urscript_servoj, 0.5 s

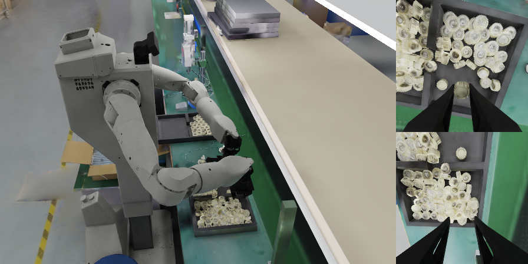R joints -67 -72 91 105 -11 -29 61, 485 -332 134, -2 18 -98, 100 -1 -2, 46. L joints 61 16 -89 -86 -15 -10 83, 446 -124 86, -25 -4 -97, -17 99 0, 29. Camera 130 -1469 1299, 12 82 -56, 99 -14 0
servoj([-1.1607, -1.2529, 1.5879, 1.8333, -0.1836, -0.5068, 1.0586]) # right
rq_move(123) # right
servoj([1.0601, 0.2863, -1.5591, -1.4987, -0.2585, -0.1811, 1.4504]) # left
rq_move(174) # left

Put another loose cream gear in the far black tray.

servoj([-1.1547, -1.2414, 1.5874, 1.8459, -0.1865, -0.5303, 1.0376]) # right
rq_move(121) # right
servoj([1.0508, 0.3464, -1.5542, -1.5633, -0.2606, -0.1326, 1.4408]) # left
rq_move(194) # left
